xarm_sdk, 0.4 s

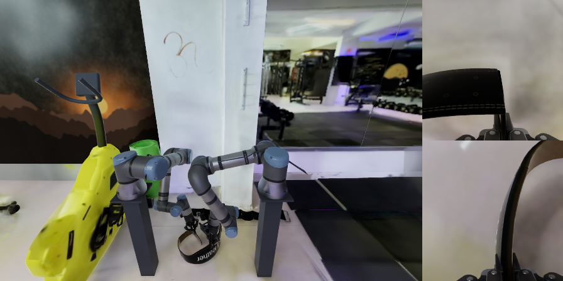R 77 -37 125, -25 14 -96, 77 63 -11, 13. L 230 100 71, -26 -32 -91, 62 -78 10, 7. Camera -740 -78 1212, 94 2 -34, 2 -100 -2
right.set_servo_cartesian([76.5, -37.2, 125.2, -173.3, -15.5, 127.7])
right.set_gripper_position(121)
left.set_servo_cartesian([229.7, 99.8, 70.5, 173.9, 23.6, 35.8])
left.set_gripper_position(70)

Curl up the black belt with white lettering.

right.set_servo_cartesian([109.8, -25.4, 127.3, -173.4, -16.1, 139.3])
right.set_gripper_position(4)
left.set_servo_cartesian([234.8, 93.1, 69.9, 174.1, 23.7, 32.7])
left.set_gripper_position(1)
